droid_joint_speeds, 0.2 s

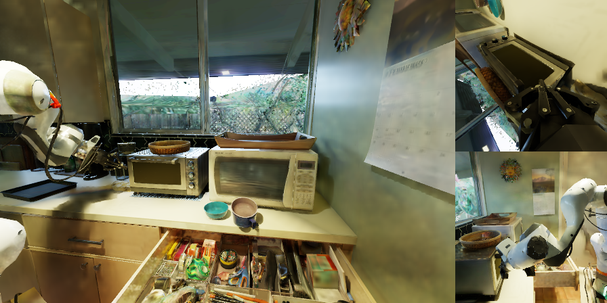R joints 33 11 18 -111 -68 115 51, 548 366 428, 73 -38 -57, -25 63 -73, 0. Camera 25 -580 689, 86 48 -19, 49 -87 0

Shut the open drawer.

[0.02, -0.16, 0.01, -0.19, 0.10, 0.02, 0.05, 1.00]
